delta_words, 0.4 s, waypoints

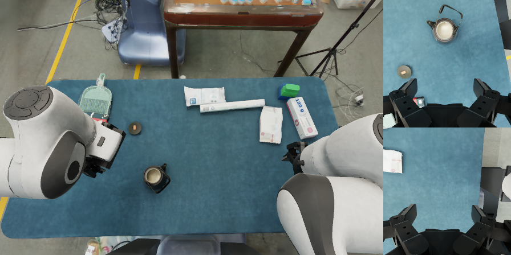R 261 563 87, 1 100 1, -3 1 -100, 85. L -244 602 156, 0 100 0, -31 0 -95, 85. Camera 876, 0 93 38, 100 0 0

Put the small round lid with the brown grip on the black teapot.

L left 3 down 52 away 76 tipnear 1 cw 22
